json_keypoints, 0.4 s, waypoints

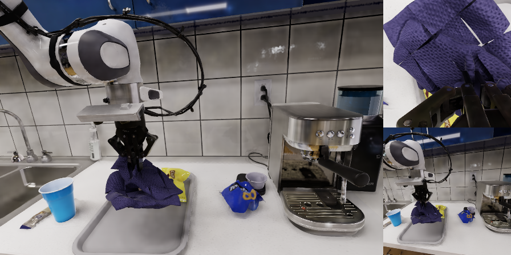R 413 -81 196, 0 0 -100, -5 100 0, 9. Camera -3 -337 414, 94 22 -25, 21 -97 -7
{"arm": {"points": [412.9, -80.4, 315.9, 413.4, -95.4, 196.0, 411.9, -66.1, 195.9]}}

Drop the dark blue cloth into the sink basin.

{"arm": {"points": [437.2, 46.3, 386.6, 448.5, 48.2, 266.7, 444.1, 67.9, 268.4]}}
